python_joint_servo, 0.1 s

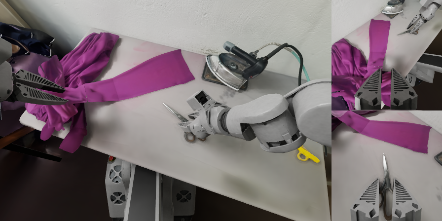R joints -54 -73 -30 -135 95 -65 -28, 255 -166 22, 32 28 -91, 64 -76 -1, 50. L joints 40 86 23 -129 -41 61 -58, 294 243 169, 17 -38 -91, -91 -42 0, 35. Base. Camera 75 -72 552, 39 -2 -92, -2 -100 2
right.servo_j([-0.943, -1.274, -0.517, -2.358, 1.653, -1.140, -0.481])
right.gripper.move(0.050)
left.servo_j([0.690, 1.503, 0.403, -2.246, -0.717, 1.070, -1.015])
left.gripper.move(0.035)
base.move(0.000, 0.000, 0.000)

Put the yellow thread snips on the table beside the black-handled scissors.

right.servo_j([-0.943, -1.274, -0.517, -2.358, 1.651, -1.140, -0.479])
right.gripper.move(0.052)
left.gripper.move(0.036)
